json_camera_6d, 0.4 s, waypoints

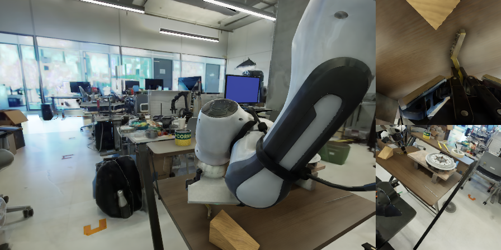R 57 230 572, -2 78 63, -100 -1 -1, 7. Camera 358, 2 -98 -20
{"arm": {"position": [0.057, 0.230, 0.572], "rotation": [-0.001, 0.631, -0.776, -1.000, -0.015, -0.011], "gripper": 0.007}}

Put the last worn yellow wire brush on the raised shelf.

{"arm": {"position": [0.052, 0.236, 0.579], "rotation": [-0.014, 0.634, -0.773, -1.000, -0.026, -0.004], "gripper": 0.000}}
